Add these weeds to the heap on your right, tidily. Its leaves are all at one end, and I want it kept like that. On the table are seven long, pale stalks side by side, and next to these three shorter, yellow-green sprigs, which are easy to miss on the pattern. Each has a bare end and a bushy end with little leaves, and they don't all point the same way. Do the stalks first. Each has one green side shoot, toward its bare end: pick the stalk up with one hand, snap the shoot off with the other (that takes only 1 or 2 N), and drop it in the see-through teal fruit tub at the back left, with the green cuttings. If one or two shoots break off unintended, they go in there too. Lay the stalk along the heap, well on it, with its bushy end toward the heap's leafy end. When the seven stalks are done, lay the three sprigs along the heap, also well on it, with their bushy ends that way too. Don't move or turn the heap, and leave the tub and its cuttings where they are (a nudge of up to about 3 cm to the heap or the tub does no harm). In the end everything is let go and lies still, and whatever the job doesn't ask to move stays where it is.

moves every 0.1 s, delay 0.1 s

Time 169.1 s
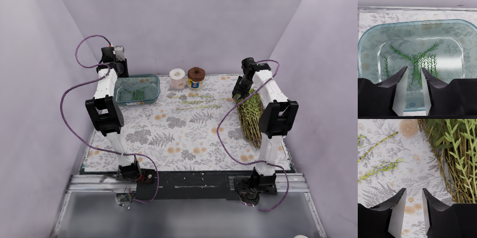C559 R577682398501595532586515452026 L417661427498562578600501502022

R434508492487558514500 L565488426503514499500
R431510493488557513500 L560488435505513500500
R430514495488556512500 L555487441507512500500
R440528499489550511500 L548486449507510499500
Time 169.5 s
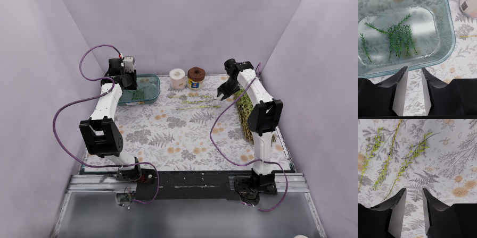C559 R555683398500597523551520416026 L435659403508563577599500489022

R450541503489544509500 L543488453507508499500
R470549504491532506500 L534489461506504499500
R483550508494522503500 L528493467504502499500
R491543509497513502500 L520494475
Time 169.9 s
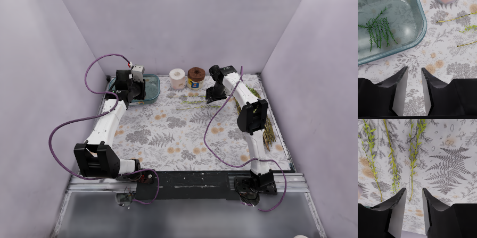C559 R540692398499599514516514402026 L449657388517558579598501478022

R493534509499507501500 L514496481
R493523506500504501500 L507498487
R495516503 L503499492
R496512500 L500499495
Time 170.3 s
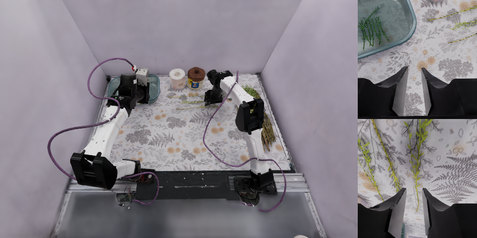C559 R539700401499599514508514401026 L454655383519557580597501477022

R496510498 L500499495
R497510497 L500499495
R497510496 L501499495
R497510496 L501499495
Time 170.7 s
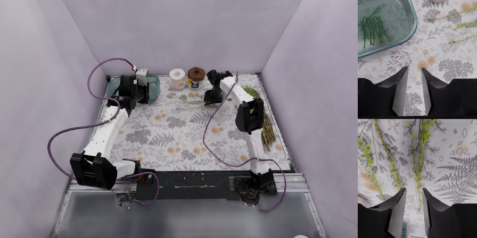C559 R539700402499599515507515401026 L454655383517556581598501478022

R498509496 L500500496
R499505498 L499501498
L499502499
hold
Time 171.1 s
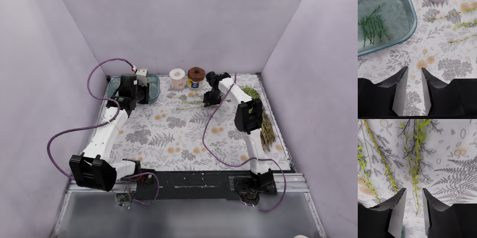C559 R538703401499599513507513401026 L454655382517556581598501479022

R500498501
R500498501
R500498501
R500498501
R500498501
R500498501
R500498501
R500498501
R500498501
R500498501
R500498501
R500498501
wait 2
R501506501499500499500
R503513502498501499500
R503518501497501499500
R503522499495501498500
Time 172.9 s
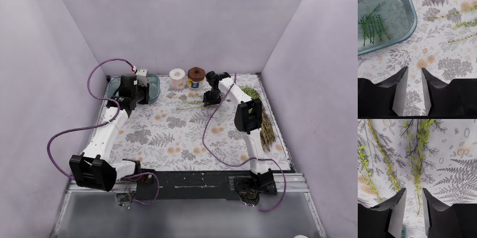C559 R538704401499599513507513401026 L454655381517557581598501479022

R503520500496501498500
R503515500497501499500
R504512498497501499500
R504510498497501499500
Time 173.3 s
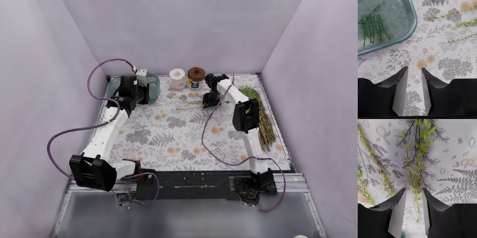C559 R537708402500599511507511401026 L454655381517557581598501479022

R503510498497501499500
R503509498
R504507497
R504505497
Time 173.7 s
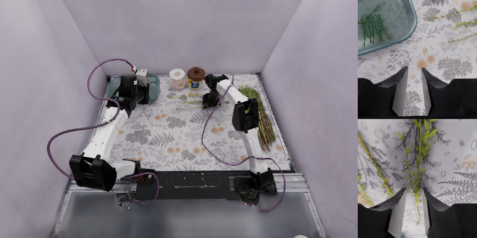C559 R537710402500599510507510401026 L454655381517557581598501479022

R504505497
R503504497
R502504497
R502504496
R502504497
R502504497
R501504497
R501504497
R501504497
R501504497
R501503497
R501503497
R501504497
R501503497
R501503498
R502503498
R501503498
R501503498
R501503498
R501503498499500499474
R501503498499500499474
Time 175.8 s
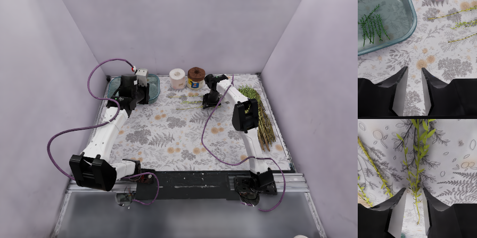C559 R538710401500600509506509401022 L454655382517557581598501479022

R501503500500500499483
R501502502501500500495
R501502502501500500495
R501502502501500499495
R502491498
R503481494
R507460487501497499496
R511440480501495499496
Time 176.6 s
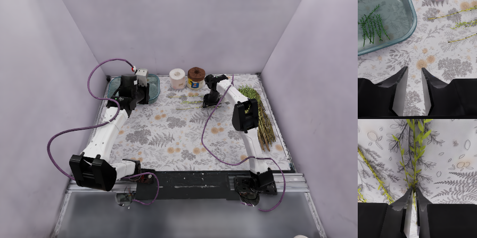C559 R538710400500600508506508400006 L454655382517557581598501479022

R522418471500483499496
R530398471503473500496
R547397477507462502496
R562406479508454504496
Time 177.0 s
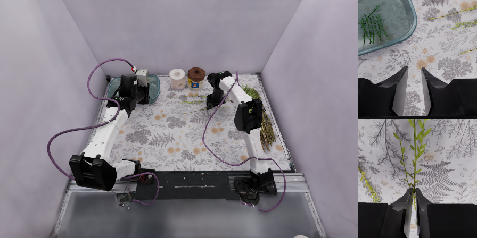C559 R544699391503600499520498402006 L454655382517557581598501479022

R572431477506449503496
R574452479504445503496
R571468480504442502496
R568473483505440502496
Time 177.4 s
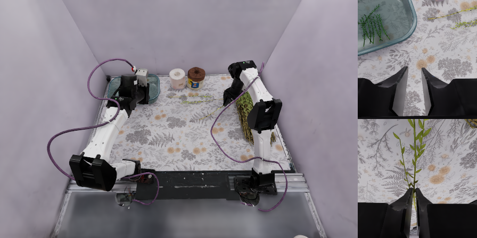C559 R567685385501600497557497418006 L454655382517557581598501479022

R570472485506440503496
R573468488509441503496
R574471493510445503496
R573476495510449502496
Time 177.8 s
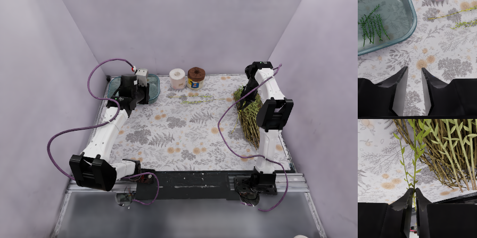C559 R590686379500600491589496455006 L454655382517557581598501479022

R562487505510456501496
R554498513510462500496
R538508523510472499496
R528517532511481499496
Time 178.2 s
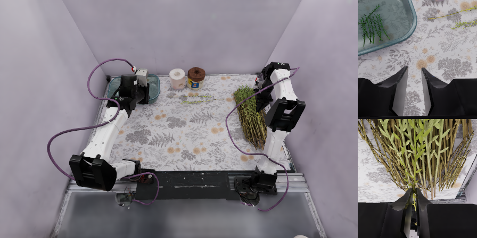C559 R609687376498599490599501490006 L454655382517557581598501479022

R518519537511488498496
R513513538513493498496
R510503535514495497496
R508496532514497497496
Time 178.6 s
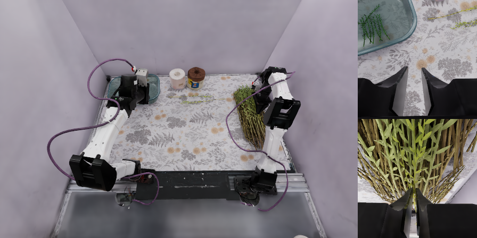C559 R613698380497599487600503502006 L454655382517557581598501479022

R507490527513498497496
R506487524513498497496
R505486521512499497496
R505486521512499497496
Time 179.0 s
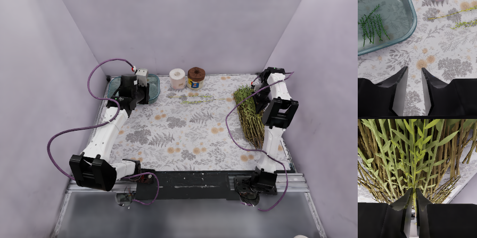C559 R614700382498599488600503503006 L454655382517557581598501479022

R505486521512499497496
R505486521512499497496
R505487518511499498496
R503489512508499499496
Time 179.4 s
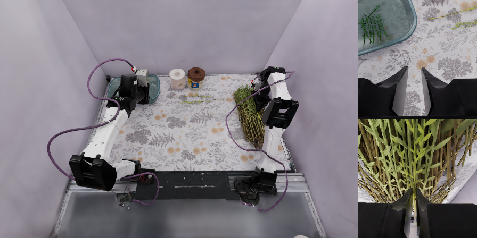C559 R615699385499600493600501503006 L454655382517557581598501479022

R502490507505499499496
R501489503504500499496
R500489501
R500491500
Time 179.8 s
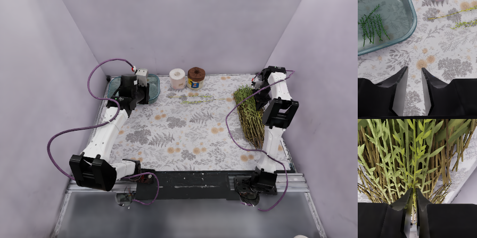C559 R615699388500600498600500504006 L454655382517557581598501479022

R499493498
R499498497
R499502496
R499504496
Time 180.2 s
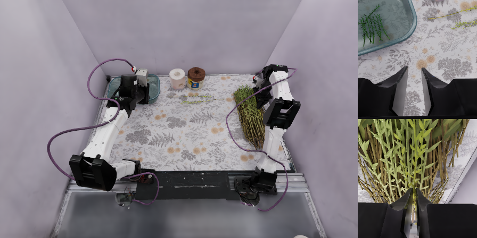C559 R616696388501600501600499504006 L454655382517557581598501479022

R499504497
R500502499
hold
hold
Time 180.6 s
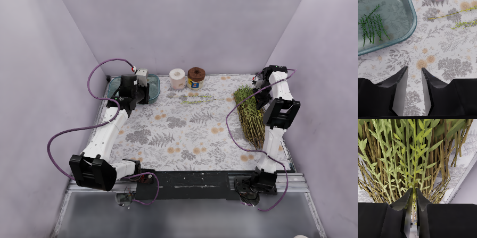C559 R615697387500600499600500504006 L454655382517557581598501479022

hold
R500500501500500500525
R500500501500500500525
R500500501500500500522
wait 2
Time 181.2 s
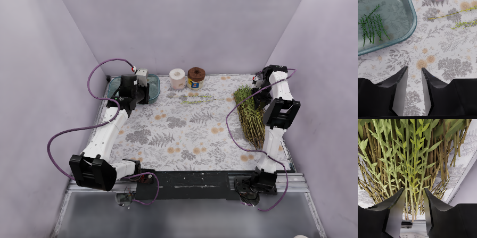C559 R616696388501600500600499504029 L454655382517557581598501479022

R500502499
R500502498
R498493493
R496484487
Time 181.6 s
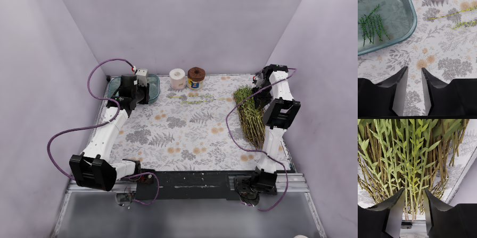C559 R616696388501600500600499504029 L454655382517557581598501479022

R480470486501494502500
R464457486504489503500
R444458499510476506500
R426467512515465508500
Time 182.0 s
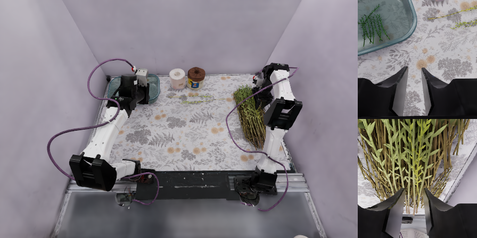C559 R612689385501600501600499507029 L454655382517557581598501479022

R421485521517456511500
R426498527518453512500
R435502531520452513500
R439499534523452514500
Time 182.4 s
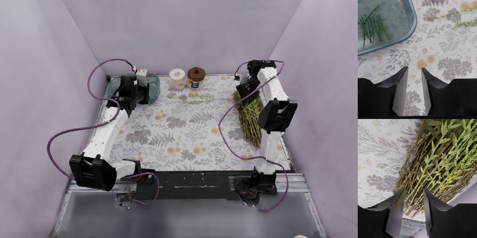C559 R590684388491599510589504545029 L454655382517557581598501479022

R438494534524451514500
R435491534525450515500
R431490533526449515500
R430491532525448515500
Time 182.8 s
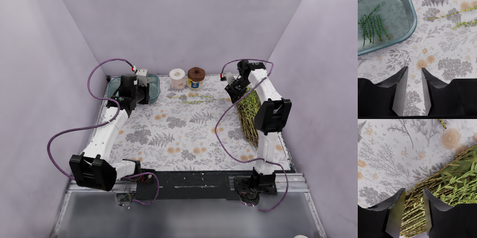C559 R575685396474595518561502579029 L454655382517557581598501479022

R427496532524449515500
R424500533523449515500
R429518533520454514500
R435535529516459512500
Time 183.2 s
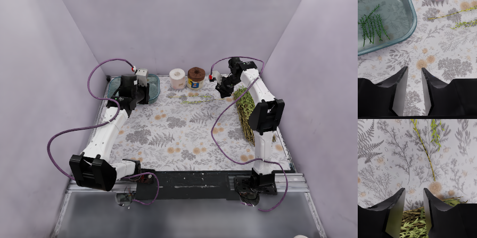C559 R557683405455587521521487597029 L454655382517557581598501479022

R453545519510471510500
R466544516508480508500
R477534513506488507500
R482529510505492506500
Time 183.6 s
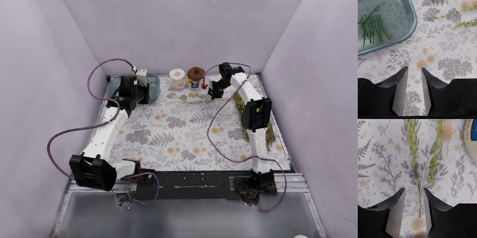C559 R546694410446583515497480598029 L454655382517557581598501479022

R483523507503494506500
R485519503501495505500
R485513502501495505500
R486510500500496505500
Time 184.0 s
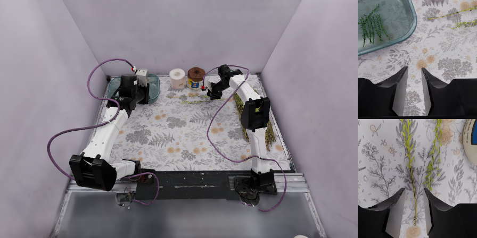C559 R545698412445582516494477597029 L454655382517557581598501479022

R486510499500496505500
R486510498499496505500
R488511498499496504500
R491508498499497503500
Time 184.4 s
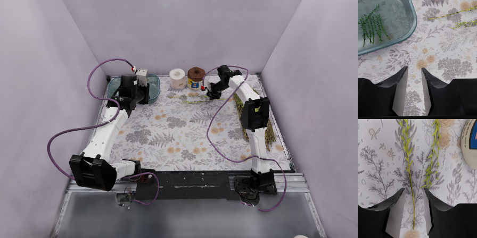C559 R543699413443580516493476597029 L454655382517557581598501479022

R496505499
hold
R501498500
R502498500
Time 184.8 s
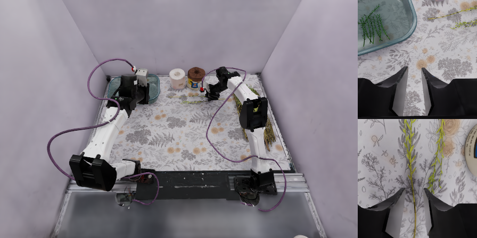C559 R541701412440579514491477597029 L454655382517557581598501479022

R502499500
R502498500
R502498500
R502498500
R502498500
R502498500
R502498500
R502498500
R502498500
R502498500
R502499500
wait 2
R501506502500499499500
R500513504500498499500
R500517505
R500521505499498499500
R500521504
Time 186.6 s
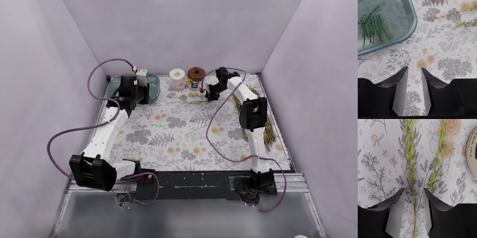C559 R541703412440579513490477597029 L454655382517557581598501479022

R500518504
R499514504499499499500
R499513504
R499512504
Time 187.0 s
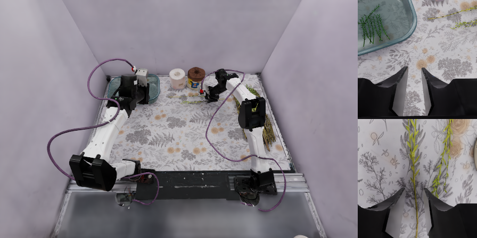C559 R541706413441580511489478597029 L454655382517557581598501479022

R501511502
R501509503
R500508502
R500508502
R500508502
R500508502
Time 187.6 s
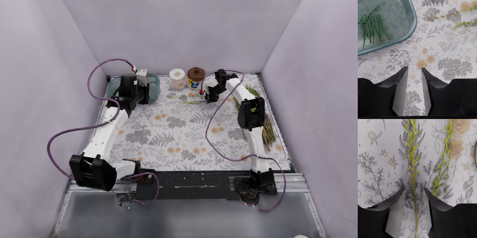C559 R541707413441580511489479597029 L454655382517557581598501479022

R500505502
R501505501
R501505500
R501505499
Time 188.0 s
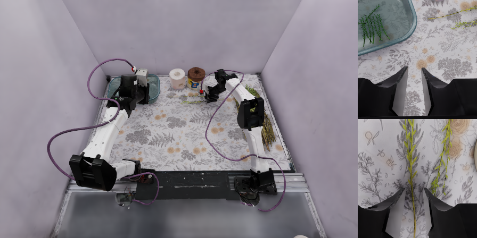C559 R541708414441580511489478597029 L454655382517557581598501479022

R501505498
R501505498
R501505498
R501505498
R501505498
R501505498499500500471
R501505498499500500471
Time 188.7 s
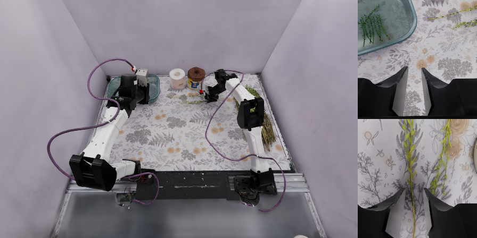C559 R541708414441580511489478597025 L454655382517557581598501479022

R501504499499500500481
R500502500
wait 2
R501491496
R502480493
R505459486499504500496
R508437481499507501496
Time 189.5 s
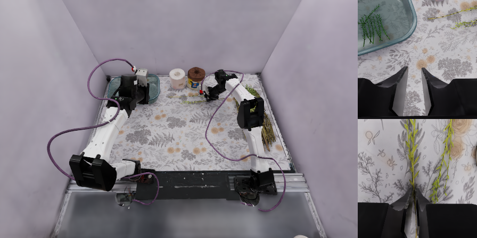C559 R541708413441580511488479597005 L454655382517557581598501479022

R520417472498520502496
R530398470500532504496
R545401470501543506496
R554410480505550507496
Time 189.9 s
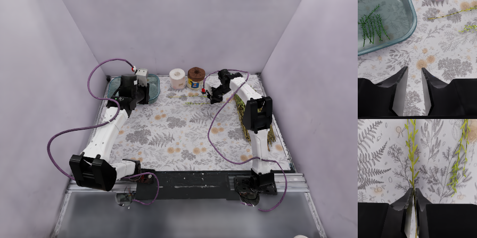C559 R547698401445583511504489599005 L454655382517557581598501479022

R559437486505553507496
R560459488503554507496
R559470490502554507496
R558469491504554507496
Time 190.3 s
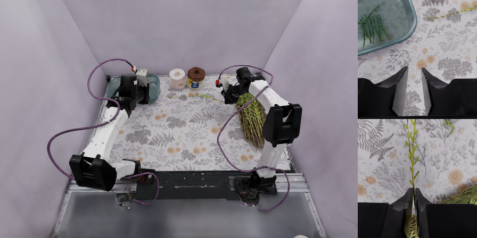C559 R566687391455583532550493587005 L454655382517557581598501479022

R560465492506554506496
R562463490507554505496
R564464489507551505496
R565469487506549504496
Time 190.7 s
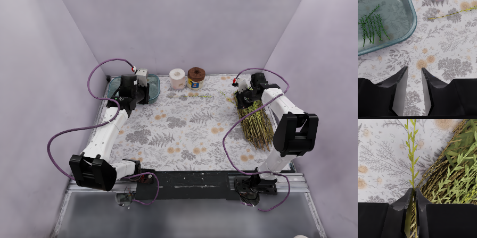C559 R585686384474585546585498552005 L454655382517557581598501479022

R561478487506542504496
R556486487506536503496
R542496492508525501496
R532502497509516500496
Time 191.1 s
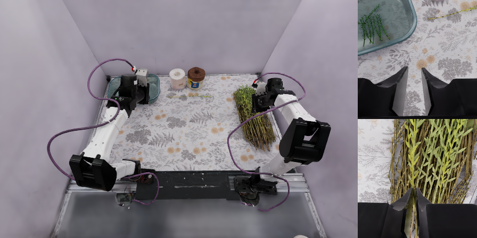C559 R603688376492587549599502514005 L454655382517557581598501479022

R519503505511508499496
R511500512512504499496
R506494517513502498496
R504491518513502498496
